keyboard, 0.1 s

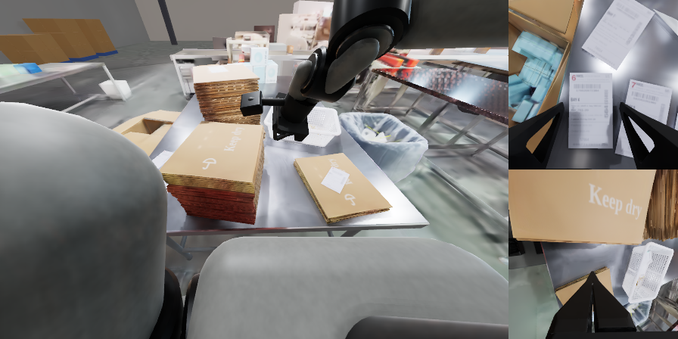R 62 213 324, -21 91 36, 5 -35 93, 0. L -494 473 403, -13 87 48, 97 1 26, 88. Base. Camera 499, 0 72 69, 100 0 0

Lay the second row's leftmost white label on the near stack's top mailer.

L> f2
